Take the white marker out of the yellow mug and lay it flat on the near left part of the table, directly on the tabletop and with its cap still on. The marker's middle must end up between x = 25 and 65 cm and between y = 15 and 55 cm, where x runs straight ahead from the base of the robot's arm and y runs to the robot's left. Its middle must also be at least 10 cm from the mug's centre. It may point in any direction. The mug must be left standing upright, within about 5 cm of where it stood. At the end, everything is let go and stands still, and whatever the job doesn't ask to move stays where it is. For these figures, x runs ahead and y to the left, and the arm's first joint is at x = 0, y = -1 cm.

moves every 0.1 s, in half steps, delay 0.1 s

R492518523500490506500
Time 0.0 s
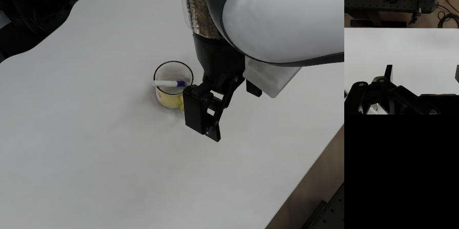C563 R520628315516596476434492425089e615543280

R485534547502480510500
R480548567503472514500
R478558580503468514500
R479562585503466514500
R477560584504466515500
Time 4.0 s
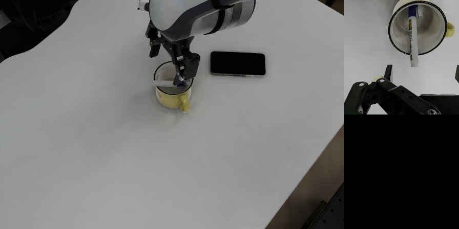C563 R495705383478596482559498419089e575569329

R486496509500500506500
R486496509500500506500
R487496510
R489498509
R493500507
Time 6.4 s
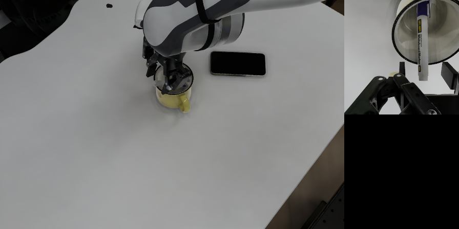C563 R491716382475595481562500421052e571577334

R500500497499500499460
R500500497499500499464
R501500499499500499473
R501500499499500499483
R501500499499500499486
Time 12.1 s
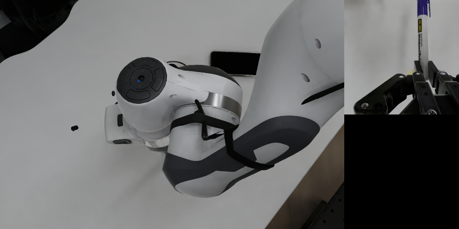C563 R498707334511599511575499434015e569559301

R496560441522492483490
R495560448521492481490
R489564451524492481490
R481566456525492480490
R477566464527494481490
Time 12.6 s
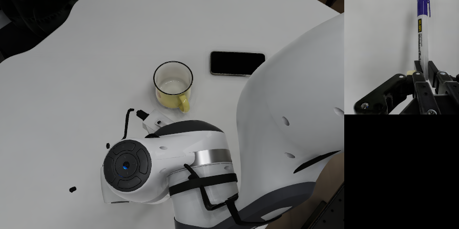C563 R499717319518596522580499439015e561564293

R473570474525494483490
R470568485522496486490
R469562498521496487490
R472554506520496488490
R473544510518498490490
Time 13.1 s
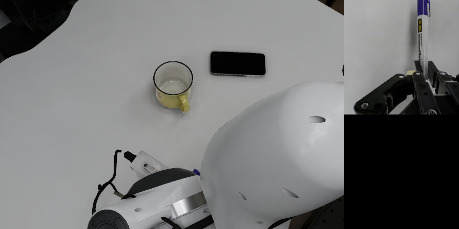C563 R497728309524592532582499443015e551573286

R476532513514498491490
R480526517513500493490
R482522521511500494490
R485522521510500496490
R488522521510500496490
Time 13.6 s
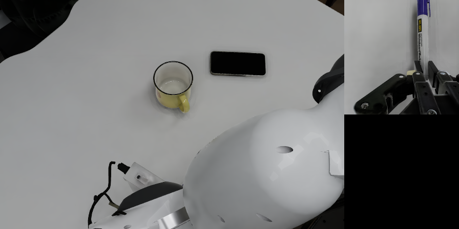C563 R495733308526590535583498444015e547578284

R488524519508500497490
R488524519508500497490
R486520517508500497490
R483514517507500498490
R483510517508500500490
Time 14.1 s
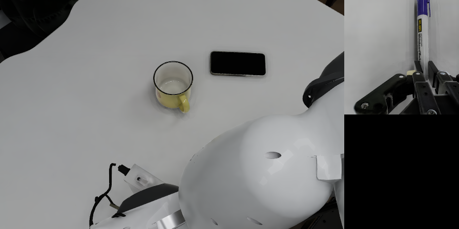C563 R496736309527589536583498444015e546581284

R485508516508500500490
R485506516508500500490
R485506516507500498490
R487506513507500498490
R493506510
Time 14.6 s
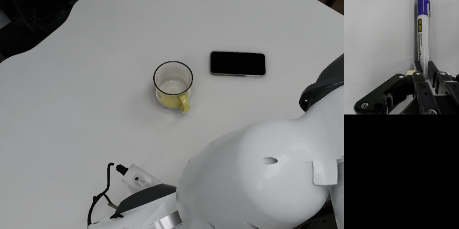C563 R494737310526589538583499444015e545582283

R500502506
R501500501
hold
R503496500
R503496500
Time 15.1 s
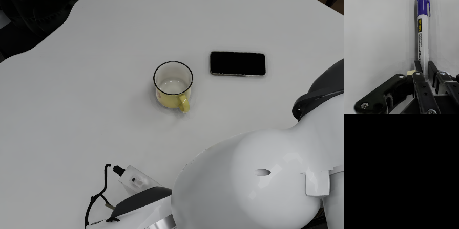C563 R493738311527588540583500444015e544584282

R503496500
R503498500
R501498499
R503498497
R503498497
R503498497
R503498497
R503498497
R503498497
R503498497
R503498497
R503498497
R503498497497500500526
R504498499497500500526
R504498499499500499525
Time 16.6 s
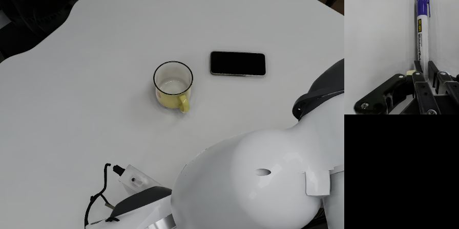C563 R493737311527588540583500444021e544584282

R504498499499500499515
R501500499499500499506
hold
hold
hold
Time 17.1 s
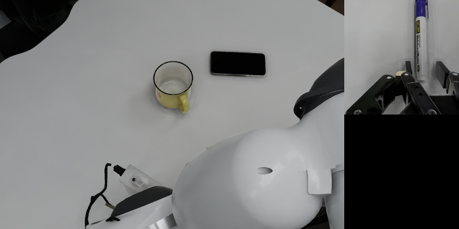C563 R494737311527588540583500444041e544583282

hold
hold
hold
hold
R497480497500500500520
R496460496500500500520
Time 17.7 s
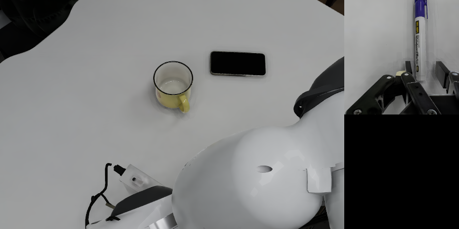C563 R494737311527588539583499444042e545582282

R500424500500500500537
R510394507499500501528
R520378511499500501527
R527372512499500501518
R526410508499500501509
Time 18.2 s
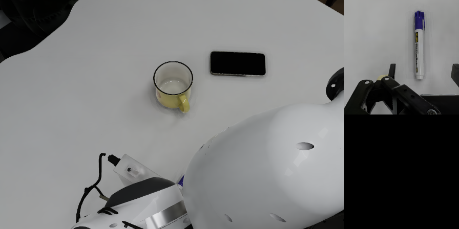C563 R493723312527588540583499444085e550574283

R521448501
R517484497
R513504496
R506510497
R501508499
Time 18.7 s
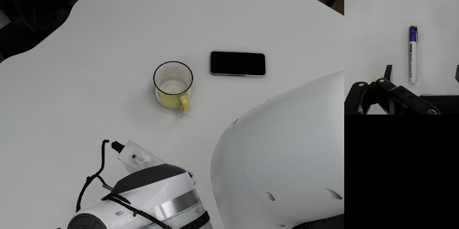C563 R496713313527588539583499444089e557566284

R497506500
R496506499
R494504500
R494504500
R494504500
R494504500
R497504500
R497504500
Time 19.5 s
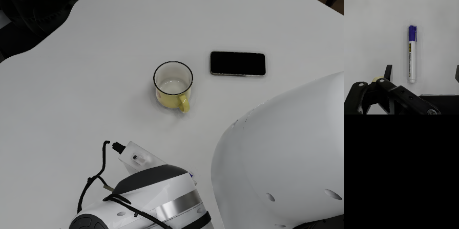C563 R496713313527588539583499444089e557566284

hold
hold
hold
hold
hold
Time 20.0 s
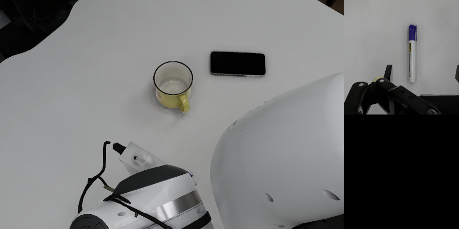C563 R496714312527588539583499444089e557567284

hold
hold
hold
hold
hold
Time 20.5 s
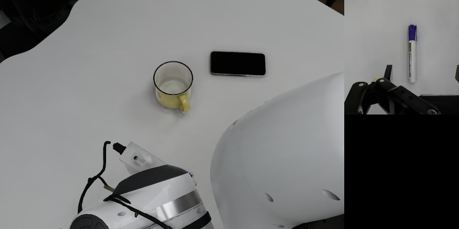C563 R496714312527588539583499444089e557567284

hold
hold
hold
hold
hold
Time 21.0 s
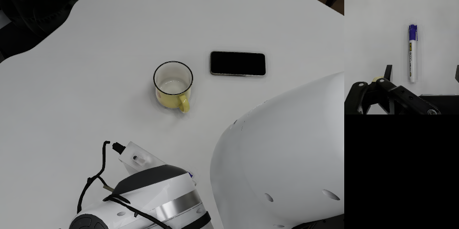C563 R496714312527588539583500444089e557567284

done
